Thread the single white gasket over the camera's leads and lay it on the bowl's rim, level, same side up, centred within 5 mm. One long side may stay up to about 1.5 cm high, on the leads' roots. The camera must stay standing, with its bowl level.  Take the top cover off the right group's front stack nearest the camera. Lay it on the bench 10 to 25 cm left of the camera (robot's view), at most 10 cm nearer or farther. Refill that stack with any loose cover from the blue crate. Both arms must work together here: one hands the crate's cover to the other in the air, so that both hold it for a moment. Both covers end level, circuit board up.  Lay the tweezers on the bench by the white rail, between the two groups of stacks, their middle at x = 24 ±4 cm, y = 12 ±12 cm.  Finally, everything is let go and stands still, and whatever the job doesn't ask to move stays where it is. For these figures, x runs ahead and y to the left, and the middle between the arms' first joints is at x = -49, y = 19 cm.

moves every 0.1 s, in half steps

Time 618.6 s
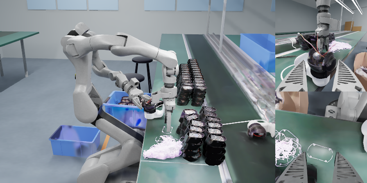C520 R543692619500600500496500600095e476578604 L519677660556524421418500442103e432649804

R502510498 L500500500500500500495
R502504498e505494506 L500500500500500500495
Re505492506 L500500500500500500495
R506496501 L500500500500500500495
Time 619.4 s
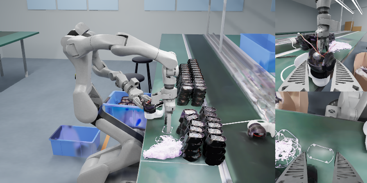C520 R543693619500600500496500600095e476578604 L519677660556524421418500442088e432649804

L500500500500500500495
L500500500500500500495
L500500500500500500495
R500502502 L500500500500500500495
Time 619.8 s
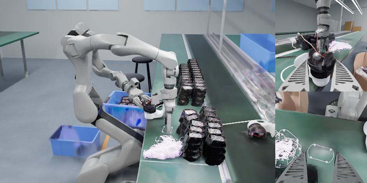C520 R543693619500600500496500600095e476578604 L519677660556524421418500442087e432649804

R500506500 L500500500500500500508
R500510500
R500514498
R498514496
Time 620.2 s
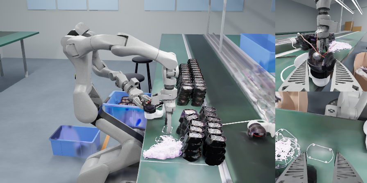C520 R543694619501600501497499600095e476578604 L519677660556524421418500442087e432649804

R498512496
R498508496e505494510
R498506496e507490509
R502502498498500500495
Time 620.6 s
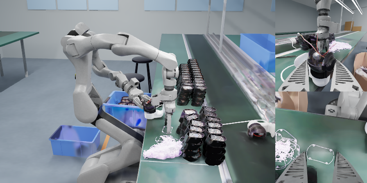C520 R543696619500600501497499600094e476577605 L519677660556524421418500442087e432649804

R500502498498500500495
R500502498500500500492
R500502500500500500492
R500502500500500500492
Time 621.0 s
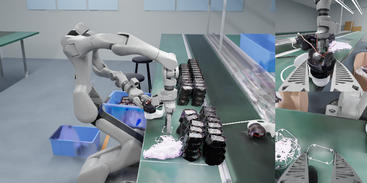C520 R543695619500600500497500600084e477577605 L519677660556524421418500442087e432649804

R498498500500500502492
R498498498500500500492
R496500498500500502492
R498500496500500500495
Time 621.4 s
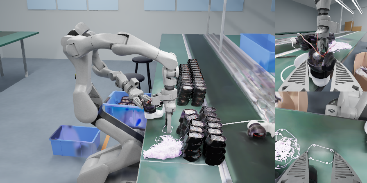C520 R543695619500600501497499600082e477577605 L519677660556524421418500442087e432649804

R498502498498500500506
R498502496
R499500494
hold
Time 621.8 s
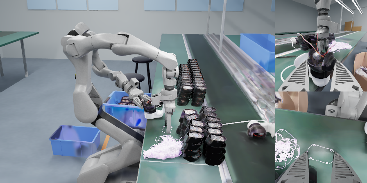C520 R543695619500600500497500600082e477577605 L519677660556524421418500442087e432649804

hold
hold
R498496500500496500500
R496494500500494500500
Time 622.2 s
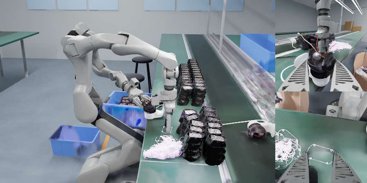C520 R542695618500600499495501600082e476576605 L519677660556524421418500442087e432649804

R481492508502480500500
R467492513502468500500
R454494521502456500500
R448494524502446500500
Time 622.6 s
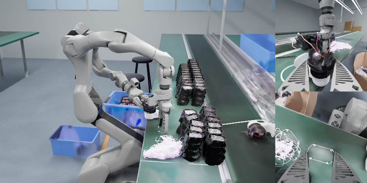C520 R535695619500600498470501595082e472572600 L519677660556524421418500442087e432649804

R442494526504442502500
R442496524504442502500
R442496524504444500500e465468473
R440496524502444500500e465468473
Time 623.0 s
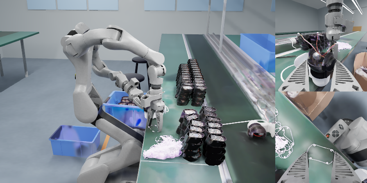C520 R523695622500600499434501575082e466568595 L519677660556524421418500442087e432649804

R450494525502448500500
R454498521502454500500
R467500513502470500500
R481498512502484500500
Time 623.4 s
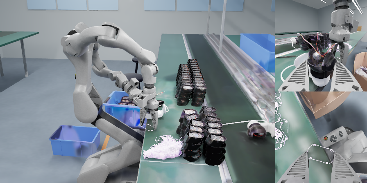C520 R516695625500600499416500555082e461564591 L519677660556524421418500442087e432649804

R493500507502492500515
R496500504502498502515
R500500502500500502510
hold
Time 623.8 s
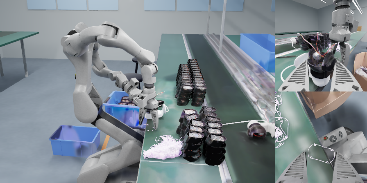C520 R516695625500600500415500553095e461564591 L519677660556524421418500442087e432649804

hold
R496500502
R496500502
R496496502
R496494502
R489490507500498500460
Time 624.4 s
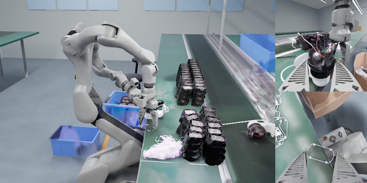C520 R514694626499600500415499553086e461563591 L519677660556524421418500442087e432649804

R485488512500498498460
R482490516500498498460
R478494516500498500464
R476496517500498500473
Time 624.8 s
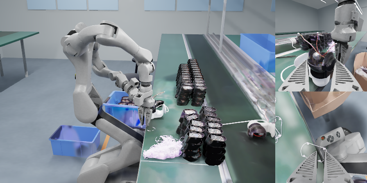C520 R510693630499600500414499551017e460562591 L519677660556524421418500442087e432649804

R478496516500498498494
R485496512
R491496507
R498496502
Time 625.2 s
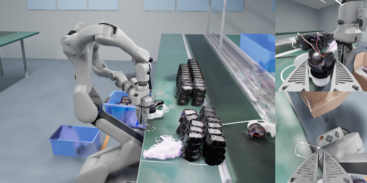C520 R506693632499600500414499550014e459562590 L519677660556524421418500442087e432649804

hold
R504498498
R504498498
hold
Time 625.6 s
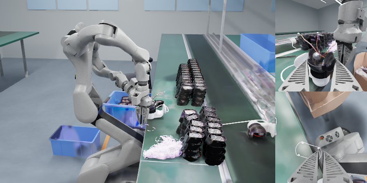C520 R507693632500600500414500551014e459562590 L519677660556524421418500442087e432649804

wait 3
R500504500
R500510500
R500516500
R500522500
R502518500
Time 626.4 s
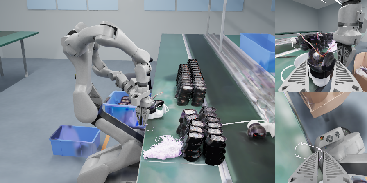C520 R507695632500600500414500551014e459563590 L519677660556524421418500442087e432649804

R502512500
R502506500
R502504500
R502504500500500500485
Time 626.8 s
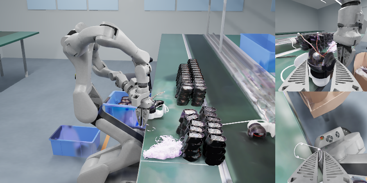C520 R507696632500600500414500551009e459564590 L519677660556524421418500442087e432649804

R502504500500500500485
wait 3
R500492500
R500480500
R502452500506514501497
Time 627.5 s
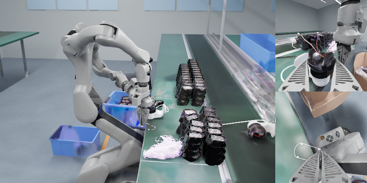C520 R507694632500600501415499552004e458563589 L519677660556524421418500442087e432649804

R502432500512526503497
R512414499520544502497
R516406498528558503497
R518402496532566503497
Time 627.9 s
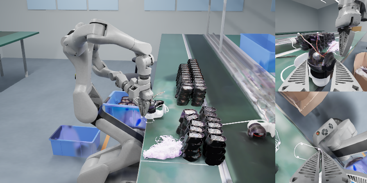C520 R508678633500599517436487575004e449561584 L519677660556524421418500442087e432649804

R518404496532566503497
R522404496530566503497
R522404496532566503497
R523418510530566503497
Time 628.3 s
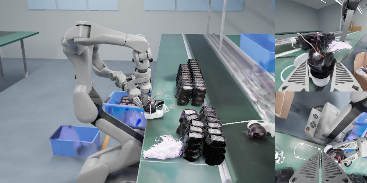C520 R510661633508593537477466591004e435562578 L519677660556524421418500442087e432649804

R529432523530564503497
R538450540528562501497
R542462552528562501497
R538468560526558501497e436568485
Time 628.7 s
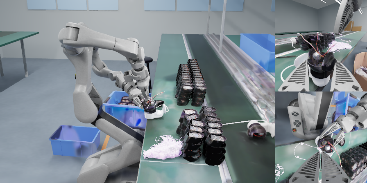C520 R515654641524585547519448583004e423566576 L519677660556524421418500442087e432649804

R538468560526554501497e436624489
R526476554524540501497
R518476542518528500497
R513482525510514499497
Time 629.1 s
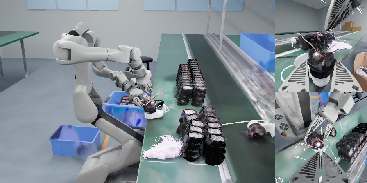C520 R520650649534580550540440569004e416584575 L519677660556524421418500442087e432649804

R505494510504506498497
hold
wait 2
R502504504504498498497
R504510504508498497497
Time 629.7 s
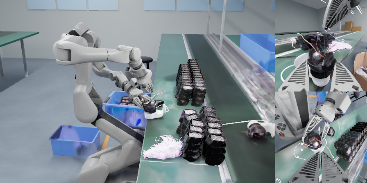C520 R521649650535578552540438567004e416584575 L519677660556524421418500442087e432649804

R507518505512496495497
R511520511515496490497
R516510516513500491497
R516498518509502493497
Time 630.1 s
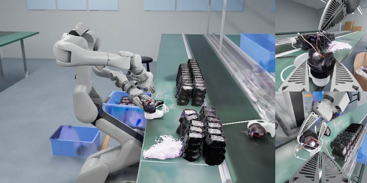C520 R524651653538571559535430562004e416585575 L519677660556524421418500442087e432649804

R524486520506506495497
R528482517504506500497
R532486519502508504497
R530502519501508510497
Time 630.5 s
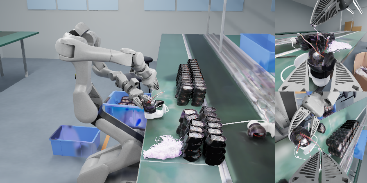C520 R531646657542569559537428558004e420579574 L519677660556524421418500442087e432649804

R528508521499506512497
R528512521497504512497e559454508
R529514523493502513497e566460515
R525520526491500513497
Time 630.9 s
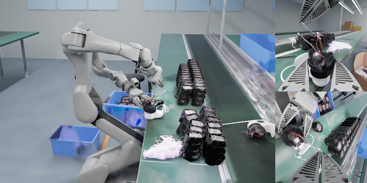C520 R538645662539573557544431558004e432568577 L519677660556524421418500442087e432649804

R523526528488496515497
R521526528484494516497
R515530529476490517497
R509532531470486517497
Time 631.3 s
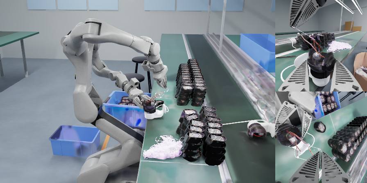C520 R543648667529583548548444568004e448558585 L519677660556524421418500442087e432649804

R503536530463484516497
R497538528459482514497
R491536525459478510497
R484534524460472506497e566488576
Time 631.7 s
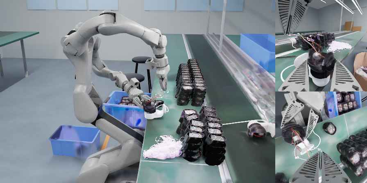C520 R542654672517595526541469585004e464551600 L519677660556524421418500442087e432649804

R472530521466466504497e550500559
R464530518472462505497
R457526511478462504497
R456522507484464504497
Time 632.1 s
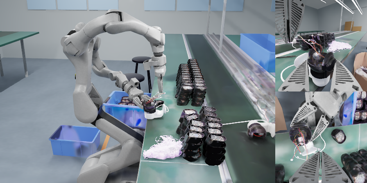C520 R536658674511599512520486597004e471550609 L519677660556524421418500442087e432649804

R454518501488466505497
R452516499493468507497
R451516497495470507497
R451516497495472507497
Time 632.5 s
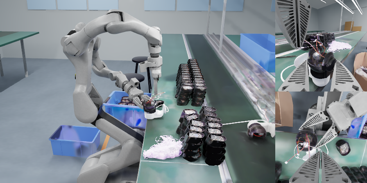C520 R528661673505600507499493600004e472551610 L519677660556524421418500442087e432649804

R453516493495474507497
R455516493495474507497e505518493
R459516494497476508497e508524495 L500500500500500500528
R463520490497480510497 L500500500500500500528
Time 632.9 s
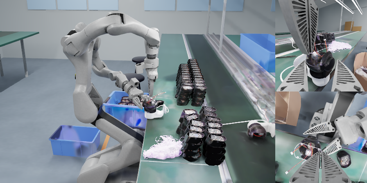C520 R520664671500600504483496598004e473553610 L519677660556524421418500442104e432649804

R475522493497488510497 L500500500500500500517
R486522499497492512497
R494518503499496510497
R494514505499498508497
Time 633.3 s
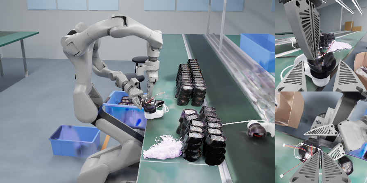C520 R518667670493600502479496598004e475556612 L519677660556524421418500442112e432649804

R496508502
R496504502
R496502500
R496502500
R496502500
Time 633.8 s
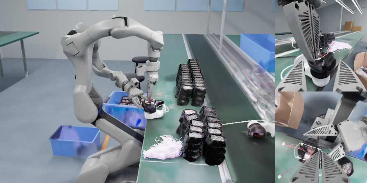C520 R518668670492600502479496598004e476557613 L519677660556524421418500442112e432648805

hold
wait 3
R500500502500500502509 L495500509
R500502500502500504500 L490500515
R500504500503500510500 L477496531
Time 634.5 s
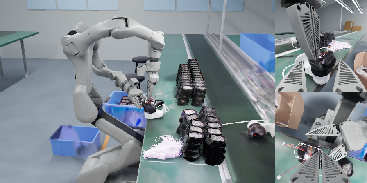C520 R518668670490599503479495598004e477559614 L518677662556524421418501442112e430647807

R500506500503500514500 L468494540
R502508500503498514500 L460498544
R502510498503498514500 L461500546
R500508498503500512500 L468502536
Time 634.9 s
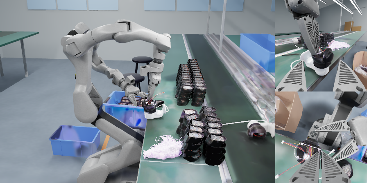C520 R518669671481598505479491597004e481564618 L512675671556524421418501442112e425640814

R500508498501500508500 L476502523
R498508496 L487500511
R498506498e504518498 L494498505
R500504498e502516496
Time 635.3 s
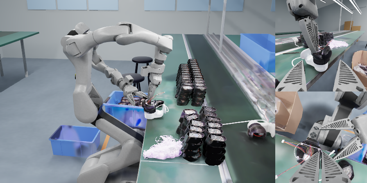C520 R518670670479598505478490597004e482567619 L509676673556525421418501442112e423637816

hold
hold
hold
hold
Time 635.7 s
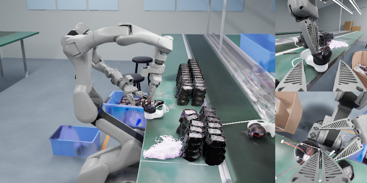C520 R518670670479598505479490597004e482568619 L509676673556524421418500442112e423637816

hold
hold
R500500500500500500514
R500500498500500500509
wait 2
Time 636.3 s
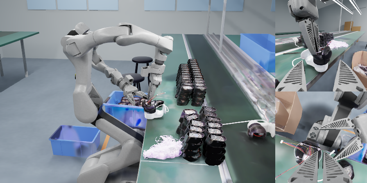C520 R518670670479598505479490597014e482568618 L509676673556524421418500442112e423637816

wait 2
R500496500
R500490500
R500474500500500496500
R504460500497498492500
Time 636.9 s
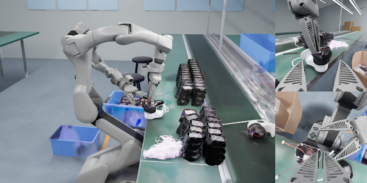C520 R517667671479598505479490597013e481565617 L509676673556524421418500442112e423637816

R510438501496500480500
R514424501493500471500e456422462
R516414502492500465500
R518416502492500463500
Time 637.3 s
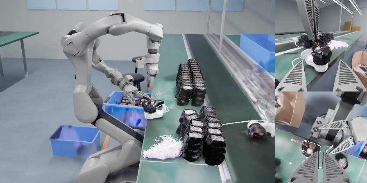C520 R519655671498600501477499597013e474552612 L509676673556524421418500442112e423637816

R516434502493500471500
R512450501496500480500
R508474499497500490500
R508488499
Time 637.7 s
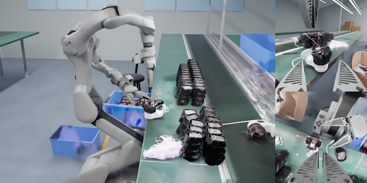C520 R520647671508600498477504597013e468544610 L509676673556524421418500442112e423637816

R504496500
R504496500
R504496500
R504496500
R502496500
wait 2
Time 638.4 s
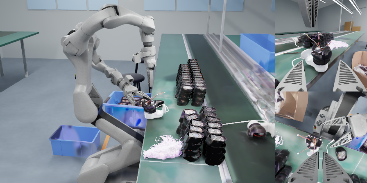C520 R521646671509600498477504597013e468544610 L509676673556524421418500442112e423637816

hold
hold
hold
hold
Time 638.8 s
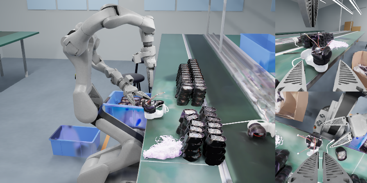C520 R521646671509600498477504597013e468544610 L509676673556524421418500442112e423637816

hold
hold
hold
hold
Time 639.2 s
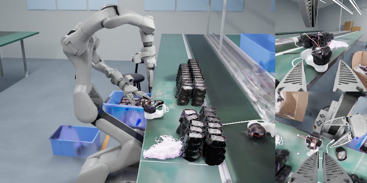C520 R521646671509600498477504597013e468544610 L509676673556524421418500442112e423637816

hold
hold
hold
hold
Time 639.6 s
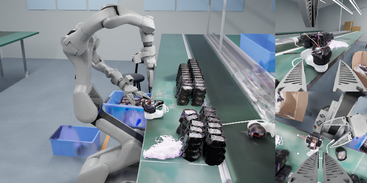C520 R521646671509600498477504597013e468544610 L509676673556524421418500442112e423637816

done
